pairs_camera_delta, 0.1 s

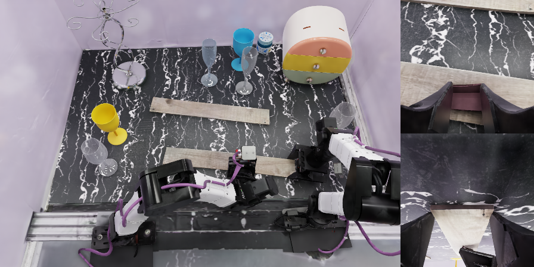R 320 119 1005, -14 45 88, -13 87 -47, 69. L 132 90 1002, -3 -72 70, 100 -3 0, 36. Camera 962, -3 -47 -88

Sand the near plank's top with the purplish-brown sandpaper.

R: position x=+4 y=+8 z=+8 rotation rx=-0.6 ry=+1.8 rz=+0.2 grip=-19 | L: position x=+58 y=+12 z=-4 rotation rx=-3.8 ry=+9.8 rz=+5.5 grip=-36
